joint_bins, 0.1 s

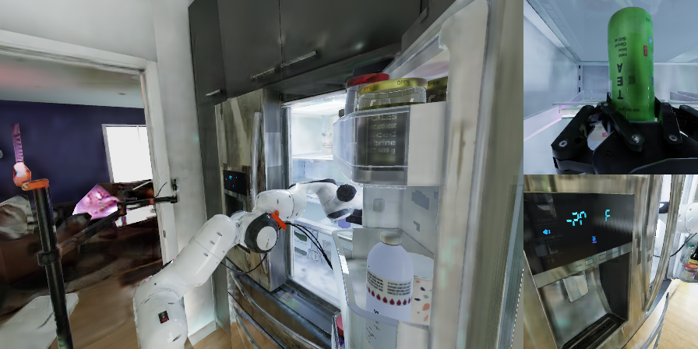R joints -2 47 -6 -54 53 163 -53, 955 -103 329, 92 10 -38, -11 99 0, 57. Camera -75 -583 661, 59 79 -15, 80 -60 -4

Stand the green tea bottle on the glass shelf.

128 128 129 127 129 129 127 52
